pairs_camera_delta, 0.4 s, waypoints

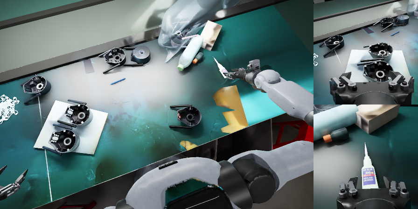R 460 -211 1058, -23 -33 92, 93 -35 11, 64. L -574 262 672, 11 -55 83, 99 15 -3, 90. Camera 978, 0 -33 -95

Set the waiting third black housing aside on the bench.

R: position x=-67 y=+72 z=-57 rotation rx=-2.4 ry=+2.5 rz=+11.3 grip=-8
